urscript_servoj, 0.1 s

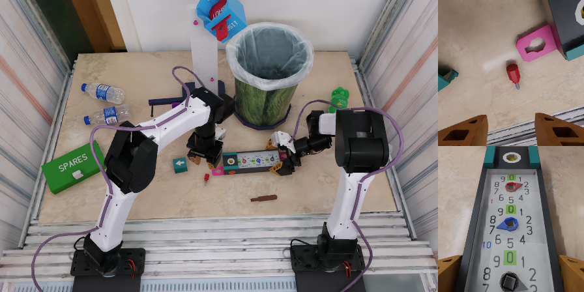R joints -2 120 64 -45 -57 -101, 312 -178 24, -7 83 -55, 100 6 -4, 68. L joints -41 128 108 -83 7 -18, 270 36 83, -24 5 -97, -40 -92 5, 32. Camera -168 -5 967, 49 0 -87, -2 -100 -1
servoj([-0.0366, 2.1021, 1.1145, -0.7784, -0.9885, -1.7645]) # right
rq_move(68) # right
servoj([-0.7237, 2.2277, 1.8917, -1.4465, 0.1276, -0.3220]) # left
rq_move(168) # left

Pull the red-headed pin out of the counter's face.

servoj([-0.0376, 2.1298, 1.1200, -0.6887, -1.0263, -1.7450]) # right
rq_move(181) # right
servoj([-0.7122, 2.2807, 1.9259, -1.4533, 0.1654, -0.5270]) # left
rq_move(167) # left
